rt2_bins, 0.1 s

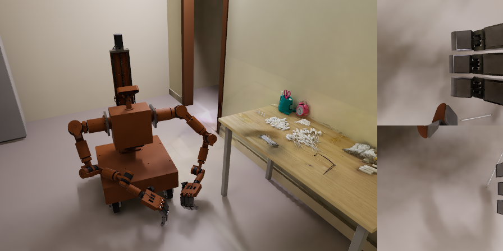R 431 19 -599, -44 -41 -80, -87 0 49, 114, tips -128 -30 147, -226 -162 111, -205 -194 103, -176 -221 95. L 461 304 -646, -1 14 -99, 100 2 -1, 24, tips -136 66 122, -121 93 121, -96 119 121, -73 143 109. Base. Camera 2072 -306 987, -82 32 -47, 36 93 0

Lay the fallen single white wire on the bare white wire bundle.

0 128 128 128 128 128 128 0 128 128 128 128 128 128 128 128 128 128 128 128 129 130 127 129 128 128 207 128 128 128 128 128 128 128 128 128 128 128 128 128 128 128
